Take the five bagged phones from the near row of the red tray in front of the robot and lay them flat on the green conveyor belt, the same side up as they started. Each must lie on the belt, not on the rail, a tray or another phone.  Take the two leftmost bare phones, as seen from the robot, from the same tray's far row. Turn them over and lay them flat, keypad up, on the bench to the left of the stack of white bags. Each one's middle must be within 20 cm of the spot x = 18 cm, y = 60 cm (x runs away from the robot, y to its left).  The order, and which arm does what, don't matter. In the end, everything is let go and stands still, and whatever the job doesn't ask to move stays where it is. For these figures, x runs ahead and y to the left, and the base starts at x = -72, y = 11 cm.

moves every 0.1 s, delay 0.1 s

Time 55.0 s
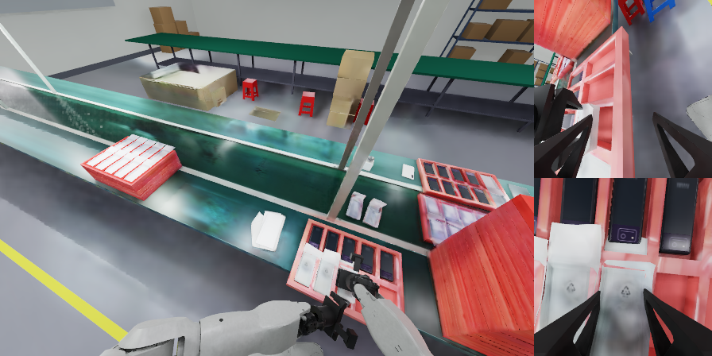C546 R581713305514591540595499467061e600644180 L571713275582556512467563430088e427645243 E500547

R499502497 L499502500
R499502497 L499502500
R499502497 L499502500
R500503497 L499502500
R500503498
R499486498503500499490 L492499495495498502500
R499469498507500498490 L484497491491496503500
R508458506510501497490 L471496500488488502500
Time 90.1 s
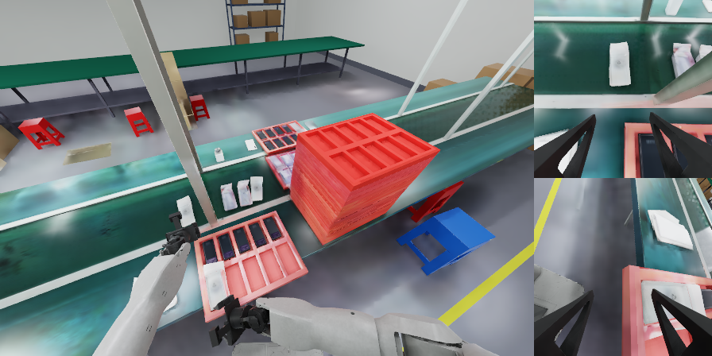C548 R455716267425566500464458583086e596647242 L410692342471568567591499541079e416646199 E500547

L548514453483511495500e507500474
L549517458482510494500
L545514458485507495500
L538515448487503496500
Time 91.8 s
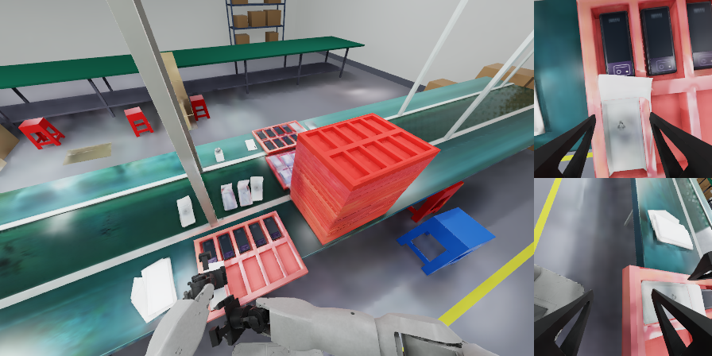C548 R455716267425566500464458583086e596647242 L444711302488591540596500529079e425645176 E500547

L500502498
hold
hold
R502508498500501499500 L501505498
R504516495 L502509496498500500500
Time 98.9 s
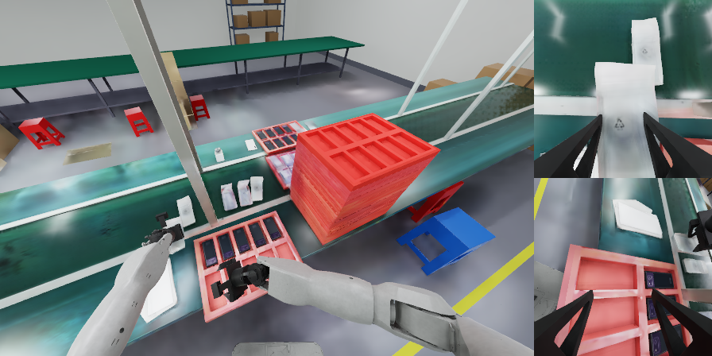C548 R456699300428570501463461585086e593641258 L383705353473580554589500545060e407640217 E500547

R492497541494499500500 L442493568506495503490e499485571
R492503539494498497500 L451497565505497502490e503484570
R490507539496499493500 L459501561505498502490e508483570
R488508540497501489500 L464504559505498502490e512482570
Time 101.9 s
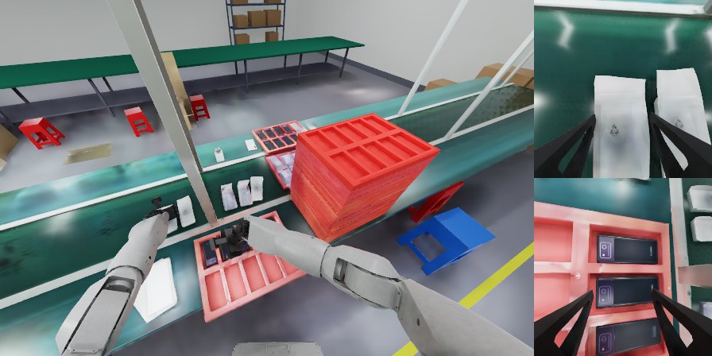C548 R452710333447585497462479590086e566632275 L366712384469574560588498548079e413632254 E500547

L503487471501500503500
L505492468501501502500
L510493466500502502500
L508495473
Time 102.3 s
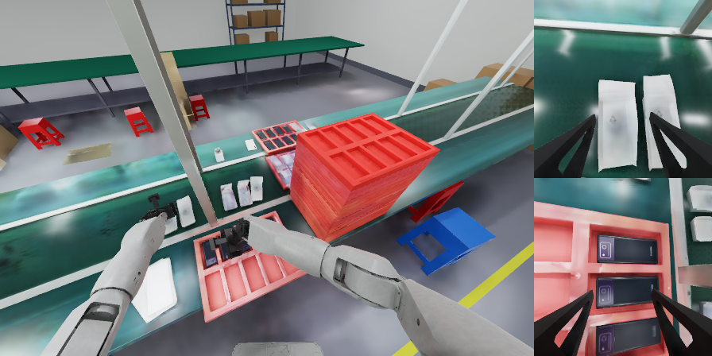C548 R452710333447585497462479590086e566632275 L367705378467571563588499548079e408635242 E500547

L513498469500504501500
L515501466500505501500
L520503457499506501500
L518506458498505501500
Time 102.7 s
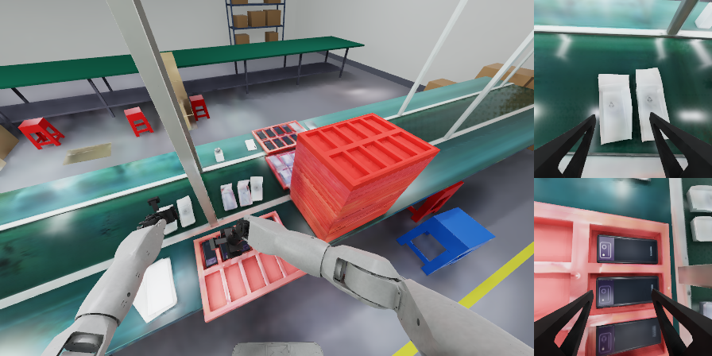C548 R452710333447585497462479590086e566632275 L373700370470568567590498543079e405637229 E500547

L520507456499506501500
L519506461499505501500e496503458
L521505457500505501500e497502455
L520506461499505501500
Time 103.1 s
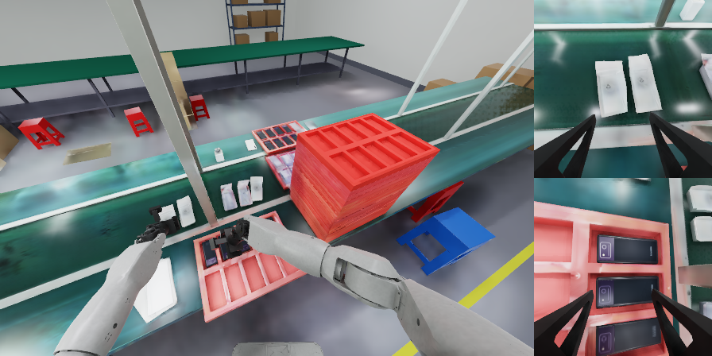C548 R452710333447585497462479590086e566632275 L381698357474567569593499537079e402638214 E500547

L526508456499506500500
L523508461499506500500
L523505457500506501500
L517504463500505501500
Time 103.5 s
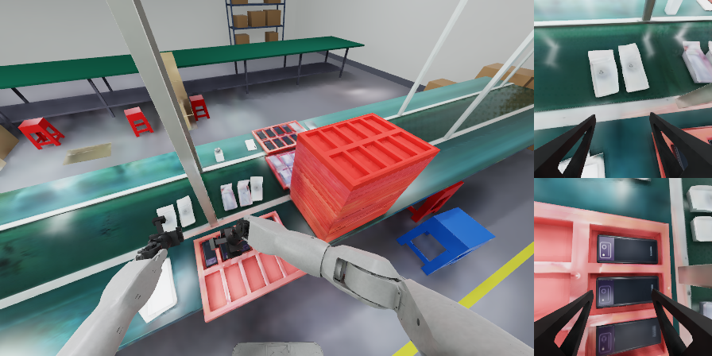C548 R452710333447585497462479590086e566632275 L391698345479566572595498530079e400637200 E500547

L522503457500506501500
L519505463499505501500
L523504456499506501500e499490461
L520504463499505501500e501492467
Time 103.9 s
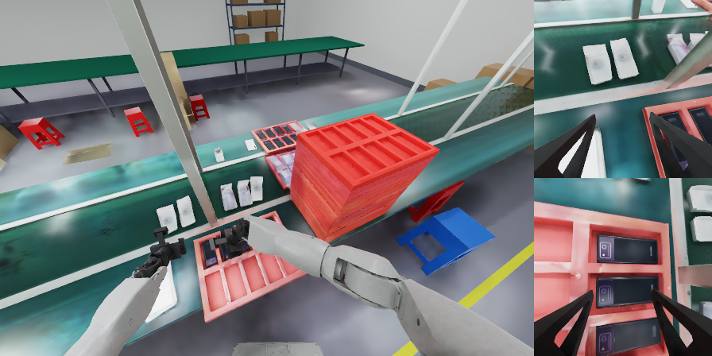C548 R452710333447585497462479590086e566632275 L399697333484565575597499523079e398633187 E500547

L526503457500506501500
L523505463500505500500
L527505456500506500500
L520505464499505500500
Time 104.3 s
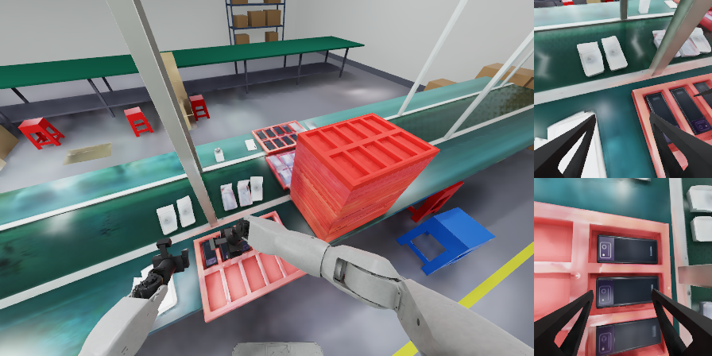C548 R452710333447585497462479590086e566632275 L407695321488562577599499516079e398629176 E500547

L535506459500507501500
L548506456501509501500
L561509460501507500500
L562515467501503500500e528510477
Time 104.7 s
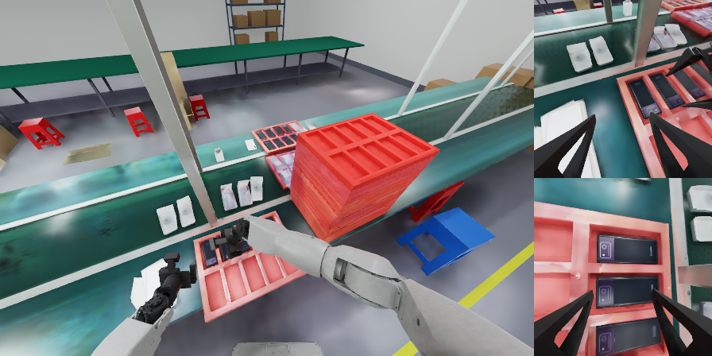C548 R452710333447585497462479590086e566632275 L422695309495560580600501506079e399626167 E500547

L560514485503500500500e539523487
L561514494503499498500
L563513500503499498500
L559509507505499500500
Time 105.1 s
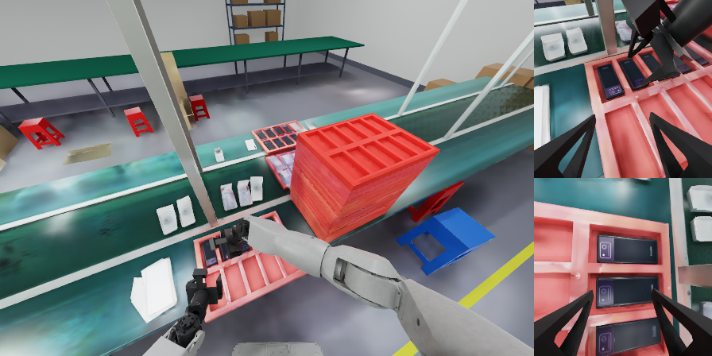C548 R452710333447585497462479590086e566632275 L447701301497558581600500503079e411632162 E500547

L549511507505499500500
L541515505503499499500
L523520500
L510523499
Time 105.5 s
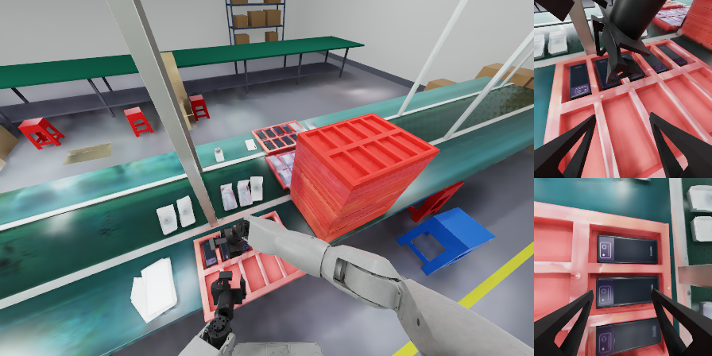C548 R452710333447585497462479590086e566632275 L466706302497554584600499504079e423639164 E500547

L501515499e510505500
L499507500e506503499
hold
L502501498
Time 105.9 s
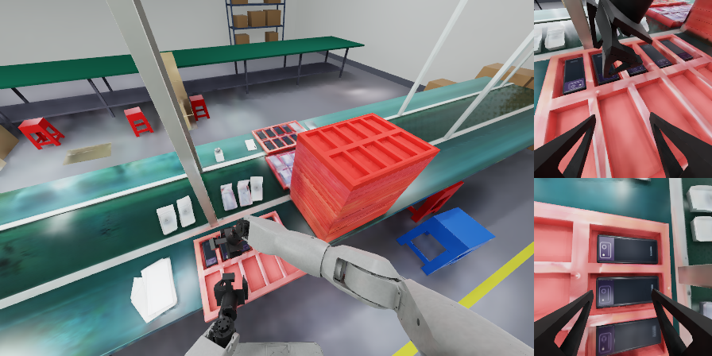C548 R452710333447585497462479590086e566633275 L466711302495553585600500505079e427641165 E500547

L501502498
L501502498
L501502498
L501501499
L500501499
R500505498 L501506498
R499509494501500500500 L502512498
R501511491 L504516494
R504513487 L505517490
R503511491 L505515489
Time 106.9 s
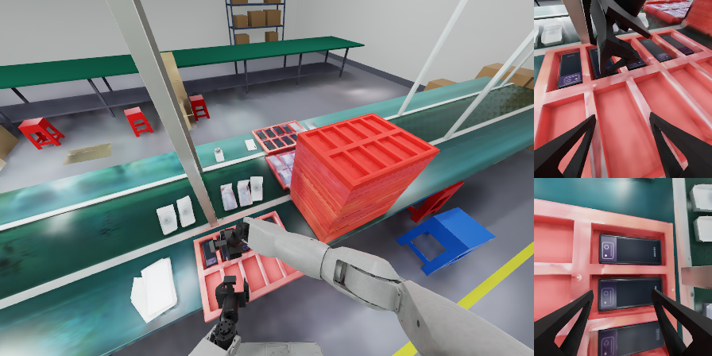C548 R451712331447585498462478590086e566633274 L467714301495553585600500505080e428641164 E500547

R504510496 L507518484
R501511500 L506516486
R499512505 L505515487497501500500
R499511509 L505515487496501500500
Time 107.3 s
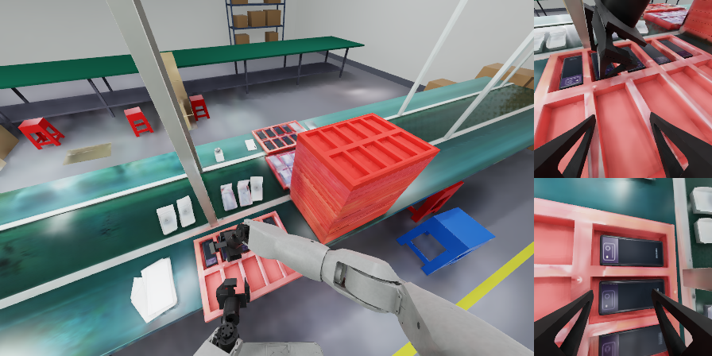C548 R451715332446584498462477590086e565634273 L467714301494548587600501506080e429642164 E500547

R499506511 L505515487496501499500
R498500514 L505515487495501499500
R499497515 L505515488495501499500
R499494517 L505515488495501499500
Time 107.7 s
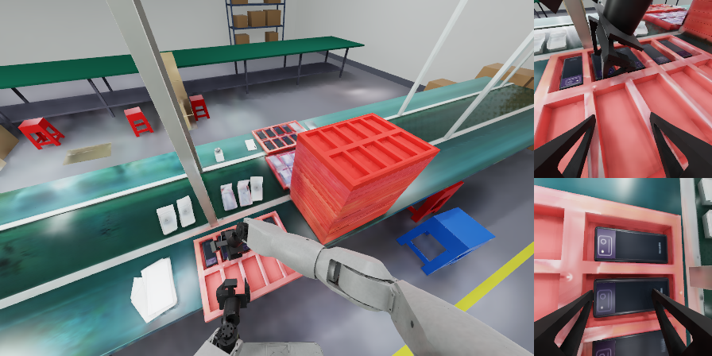C548 R451717333448585496461480590086e561633274 L468714301494548587600502506080e429642164 E500547

R499493517 L505515487495501499500
R500490518501501500500 L505515488495501499500
R499487519 L505515488495501499500
R498483519500502500500 L505515487495501499500
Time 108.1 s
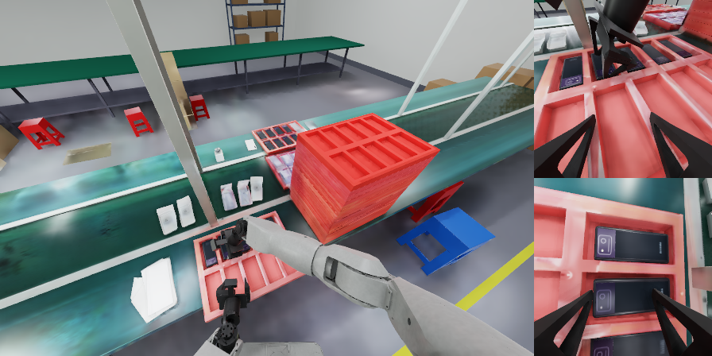C548 R451717333449586492459484590087e559631276 L468714301494548587600502506080e429642164 E500547

R497480519500502500500 L505515487495501499500
R497476519498502499500 L505515488495501499500
R496475520498502499500 L505515488495501499500
R495476520497503499500 L505515487495501499500
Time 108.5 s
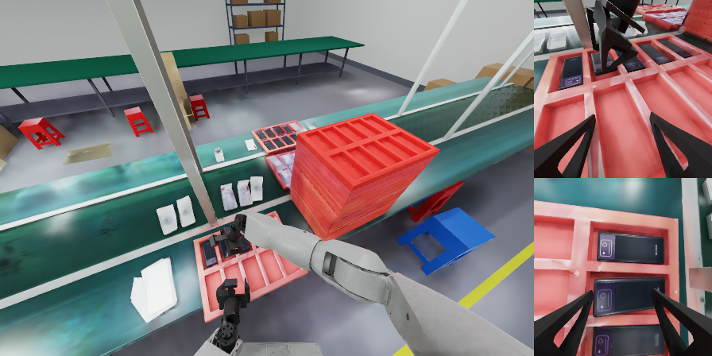C548 R451710334452586485458493590087e557629278 L468714301494548587600502506080e429642164 E500547

R495478519497503498500 L505515487495501499500
R496482518498503498500 L505515488495501499500
R496483516499502498500 L505515488495501499500
R497487513 L505515488495501499500
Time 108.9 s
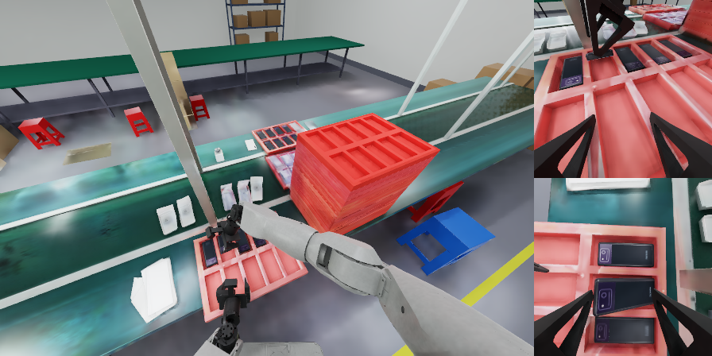C548 R449704336454587480458499591087e554626281 L468714301494548587600502506080e429642164 E500547

R497491509500502500500 L505515487495501499500
R499496507 L505515487495501499500
R499498506 L505515488495501499500
R501500506 L505515488495501499500
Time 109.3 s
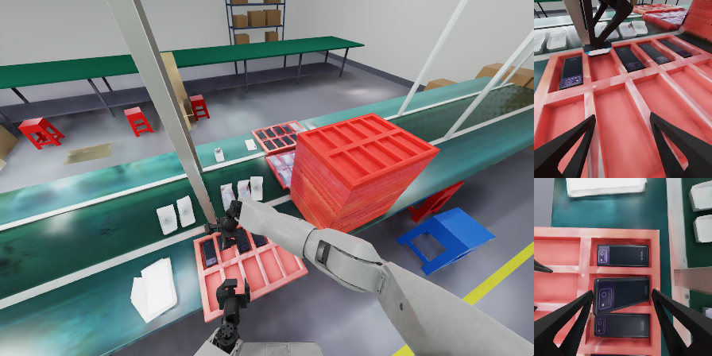C548 R449702338455587479459501591087e553624283 L468714301494548587600502506080e429642164 E500547

R501500506 L505515488495501499500
R500500506 L505515487495501499500
R500500505 L505515488495501499500
R500500505 L505515488495501499500
R500500504 L505515487495501499500
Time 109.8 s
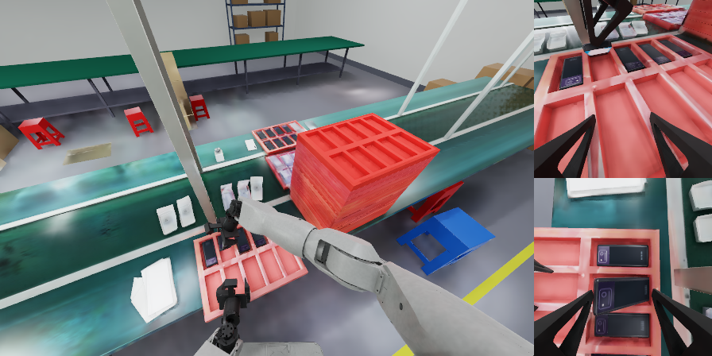C548 R449701338455587478459502591087e553624283 L468714301494548587600502506080e429641164 E500547

R500500504 L505515488495501499500
R500500504 L501503497498501499500
R499499503 L497492505501501499500
R499500503 L493486515505498500500
R498500503 L487482524509495502500
R499500503 L484484530513492503500
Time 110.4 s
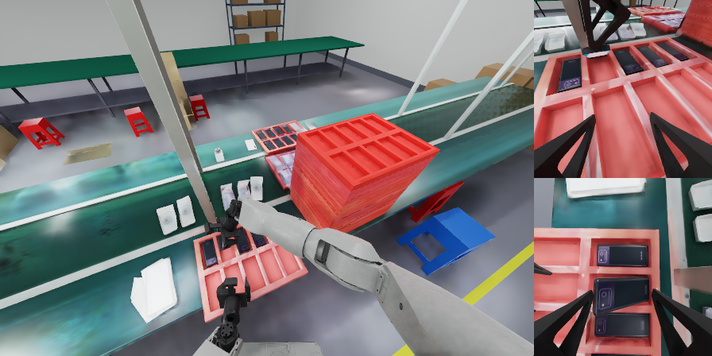C548 R449701338455587478460502591087e553624283 L467711303493545589600501507080e430642165 E500547

R499500503 L484485535516489503500
R499500503 L485488535516488502500
R499500503 L487490534516488502500
R499500503 L487491534516489502500
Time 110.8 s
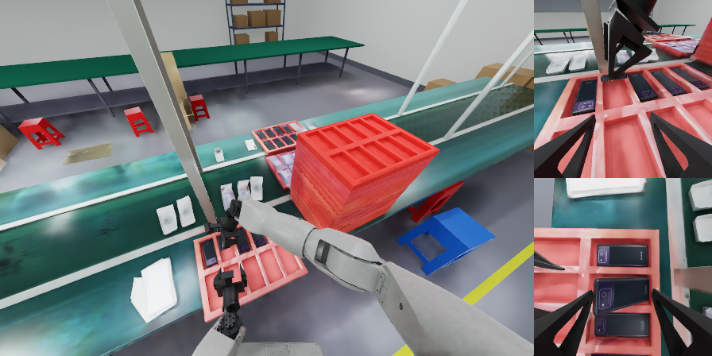C548 R449701338455587478460502591087e553624283 L461707313480527594598502520080e436646170 E500547

R499500503 L486491535515489502500
R499500503 L488493532510492502500e525513526
R499500502 L490495529506495501500e519510522
R499500503 L492498525503498500500
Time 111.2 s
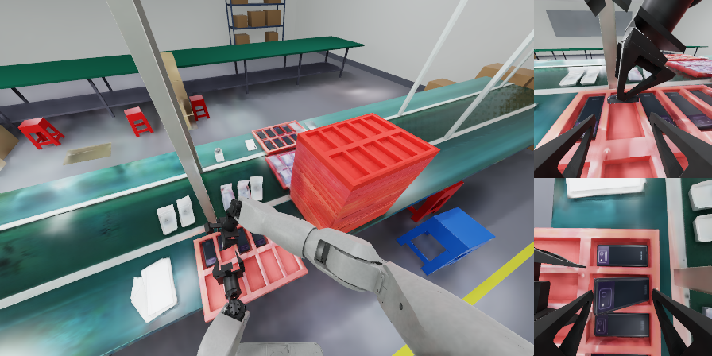C548 R449701338455587479460502591087e553624283 L454704325466510593594501534080e444651180 E500547

R499500503e501497504 L494499526
R499500502e502497504 L492499526
R500499504 L491499527
R500500503 L492498519501499500460
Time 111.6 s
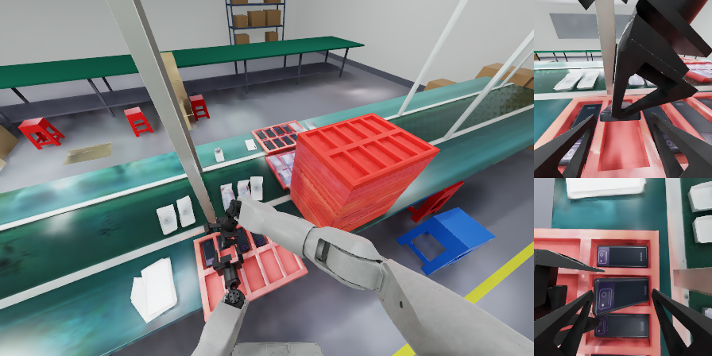C548 R448701338455586479459501591087e553623284 L453705332467509594594501533080e446653186 E500547

R500502502 L496498510500499500460
R500502502 L499500503500500500460
R500502502 L499501502500500500460
R500502502 L499501502500500500460
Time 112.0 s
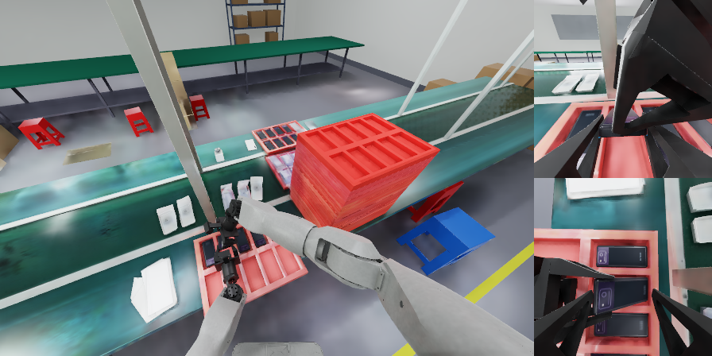C548 R448701338454586479460501591087e553623284 L451704336466508594594501534056e446654189 E500547

R500502501 L499500502500500500460
R500502501
R500502502
R501502502
R500502502
R500502502
R500502501
R501502501
R501502501
R506496499
R512489498
R523484505 L499487499
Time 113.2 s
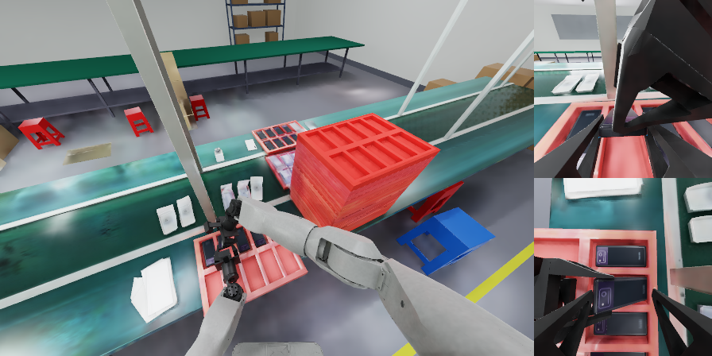C548 R449699339454587481461499592087e555623284 L451704336466508594594501534056e446654189 E500547

R531482511 L498474499
R530482513 L488467494501505500490
R527484513 L474468488502510502490
R520495507 L455480483501513504490
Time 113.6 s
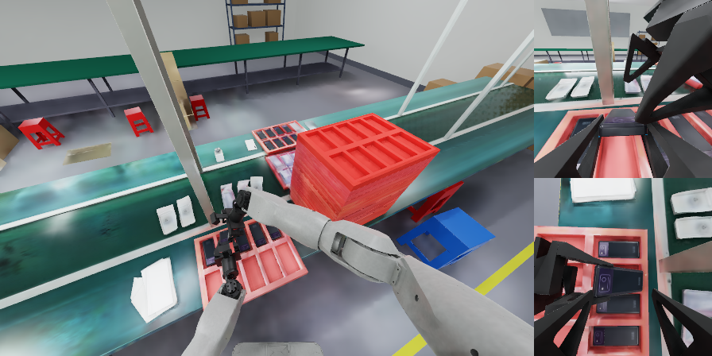C548 R456688346451585482461497592087e565621287 L453694337476510597597499524056e438651186 E500547

R516506500499499497500 L451491482501510504490
R506508490497499498500 L458498483500514504490
R500506488497498499500 L468500483500513503490
R485509482499498500500 L465499481500515503490
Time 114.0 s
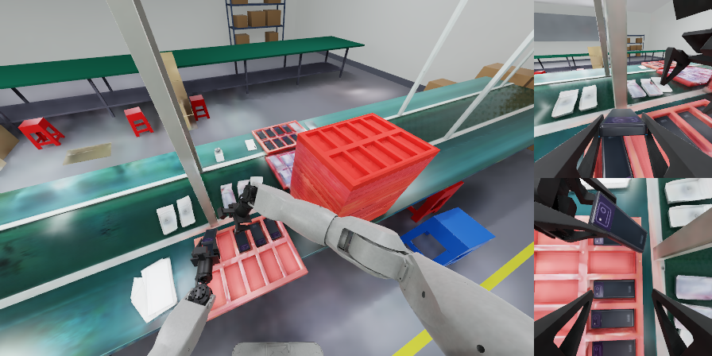C548 R462689349454587485463497593087e567620288 L436690334489508599599503510056e421645182 E500547

R486508483 L464498483500512503490
R477512479501498501500 L457497483500514504490
R485509484 L465499485500512503490e467477493
R478513481502499502500 L460499482499515503490e464473495
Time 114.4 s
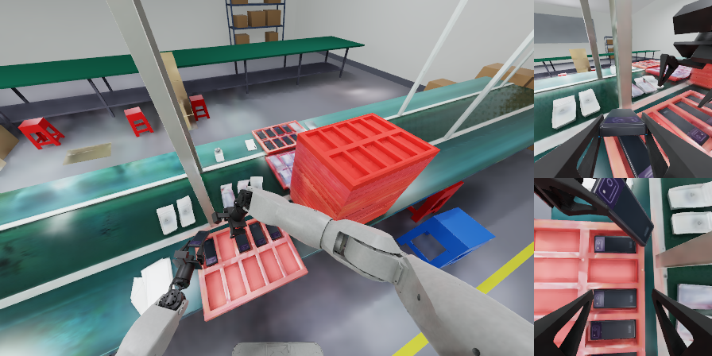C548 R456691345453587486462494592087e565621287 L424688330509507599599505490056e406636180 E500547

R484510485 L464499484500511502490
R476514480501499501500 L461500481499515504490
R483511483 L467500485500512503490
R474512480502499501500 L455497482500518504490
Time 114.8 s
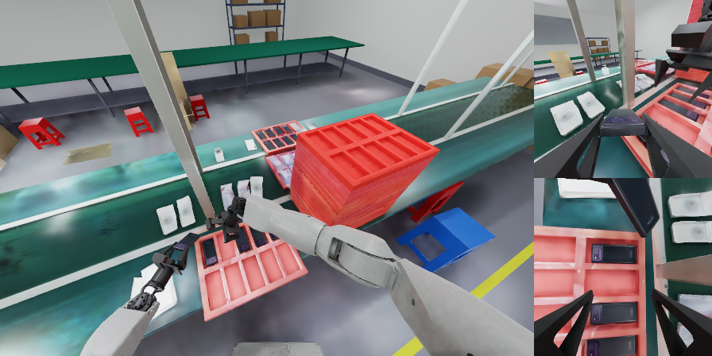C548 R447695341450586490462489592087e560624284 L411686325531508595595508468056e392626181 E500547

R468516477504499502500 L439494480500522504490
R462521473505499502500 L427493477500526506490
R459523467503498502500 L418490479500526507490
R467519469502498502500 L423489481501529507490
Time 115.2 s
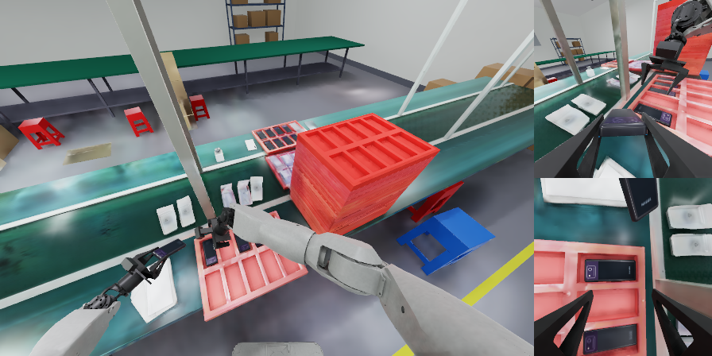C548 R435701335448586497463480591087e553626280 L389685316558512580580510441056e381617188 E500547

R478516475 L424484483503532506490e497508555
R494516480 L430487483503529511490e499508551
R506518485 L433490480502526516490e497502546
R510519484 L441493482503518526490e486485521
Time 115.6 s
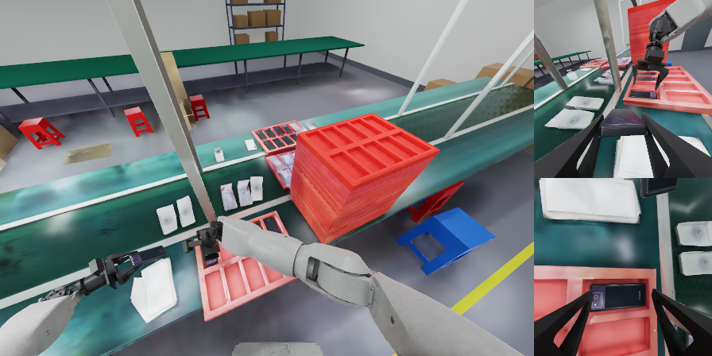C548 R429705328447585498462478590087e548629275 L372682310579517558556516419056e376613198 E500547

R510519483 L453495487504509533490e479471496
R506514484 L469495489504503532490
R502507489 L482503482502502531490e482467464
R500503495 L489515472500504535490e489472457
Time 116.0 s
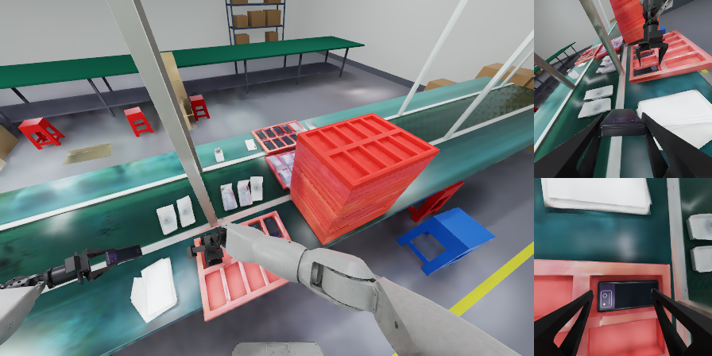C548 R432710324447585498462479590087e550631274 L357678310572543555540540417056e371606198 E500547

R500501497 L488515471501503538490e494476452
R500501497 L486511475503502541490e498479449
R501502498 L484509476505503545490e503484447
R500501498 L482509475505504548490e509492445
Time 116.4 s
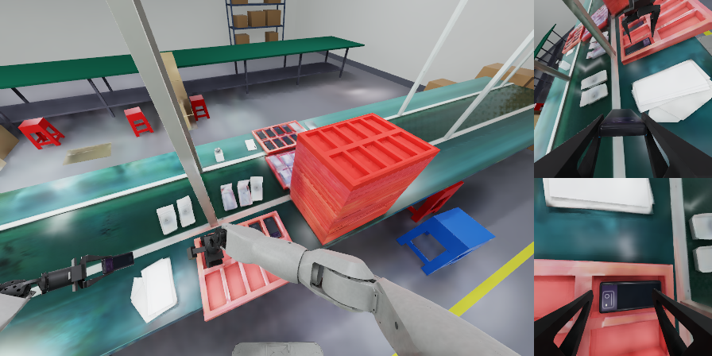C548 R432710324448585497462479590087e550632273 L354681305556563554525549417056e370601188 E500547

L481511474505504550490e516500444
L478512473501502546490e518505450
L475510475498499542490e519509458
L470509477491493533490e514508474
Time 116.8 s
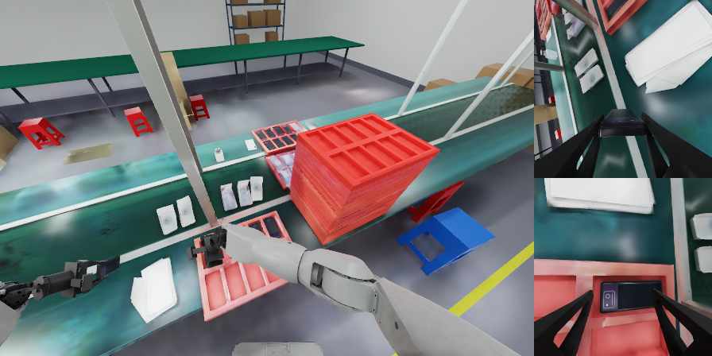C548 R432711323448585497462480590087e550632273 L348684300528580553502555416055e373601179 E500547

L469511479485488524490e507507491
Re503498504 L471513484483486515490
Re503498504 L468511492484487513490
L464506500485488514490
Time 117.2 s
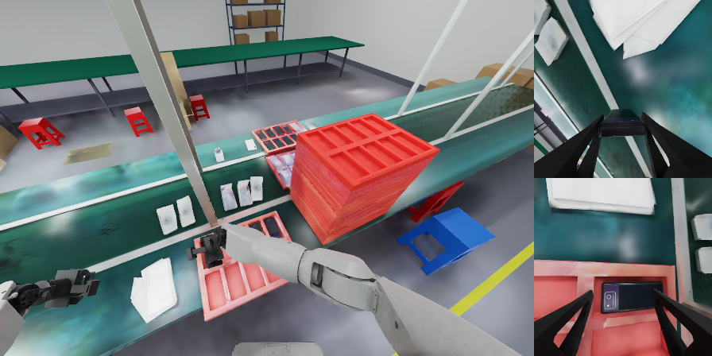C548 R432711322448585496461480590087e550631274 L335691290491595531504531405055e374603177 E500547

L462502503485488515490e489498533
L460501503485487515490e490500536
L466502504487488513490
L475500505491492510490
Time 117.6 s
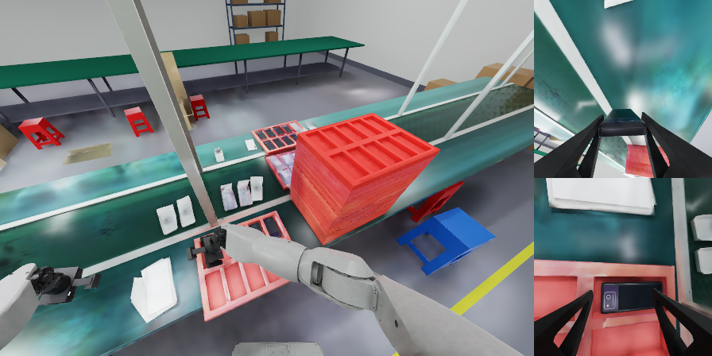C548 R432710323448585497461480590087e550631274 L323694288472596508515513402055e371602187 E500547

L476498506493493509490
L480498504495495507490
L480499504494495507490
L483501501494495506490
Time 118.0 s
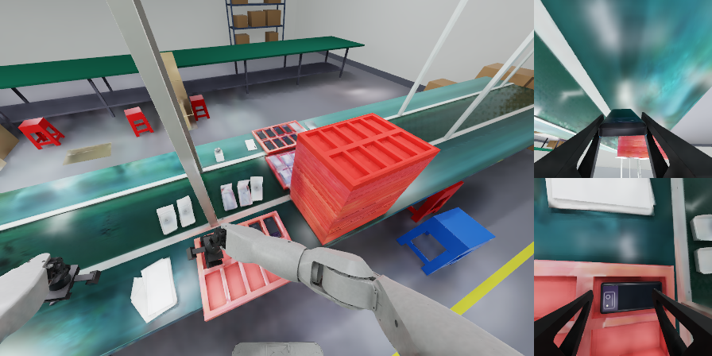C548 R432710323448585497461480590087e550631274 L315695287462592494524503403055e370603196 E500547

L488510505497497504490
L495519506
L498523505
L503527502
